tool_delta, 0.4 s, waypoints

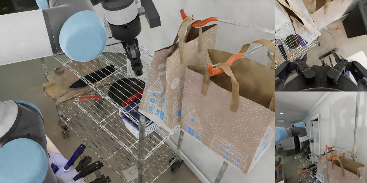R -7 464 572, 18 98 10, 21 6 -98, 85. Camera 785, 0 71 70, 100 0 0

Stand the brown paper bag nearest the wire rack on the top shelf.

R559435514519546445500
